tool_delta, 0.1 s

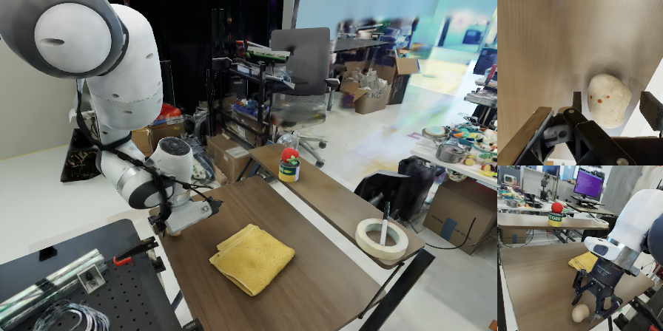R -234 624 654, -20 95 23, -76 0 -65, 61. Camera 649, 0 52 85, 100 0 0

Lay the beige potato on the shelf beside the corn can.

R500498506500500501459
